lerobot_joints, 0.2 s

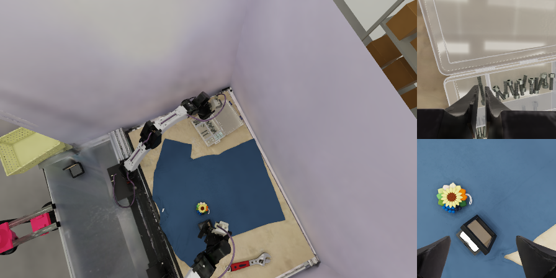R joints 15 85 66 -36 -23 -22, 330 -159 140, 39 51 -77, 73 -68 -9, 89. L joints 18 145 129 -43 16 10, 568 435 32, 55 -13 -83, -1 -99 15, 8. Camera 385 24 1313, 10 21 -97, 91 -41 0
{"right_j1.pos": 15.1, "right_j2.pos": 85.2, "right_j3.pos": 65.9, "right_j4.pos": -36.1, "right_j5.pos": -23.1, "right_j6.pos": -22.3, "right_grip.pos": 100, "left_j1.pos": 17.6, "left_j2.pos": 144.8, "left_j3.pos": 128.9, "left_j4.pos": -43.1, "left_j5.pos": 16.5, "left_j6.pos": 10.2, "left_grip.pos": 8}

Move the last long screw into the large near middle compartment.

{"right_j1.pos": 15.1, "right_j2.pos": 85.2, "right_j3.pos": 65.9, "right_j4.pos": -36.1, "right_j5.pos": -23.1, "right_j6.pos": -22.3, "right_grip.pos": 100, "left_j1.pos": 17.5, "left_j2.pos": 145.0, "left_j3.pos": 126.9, "left_j4.pos": -40.9, "left_j5.pos": 16.7, "left_j6.pos": 10.4, "left_grip.pos": 8}
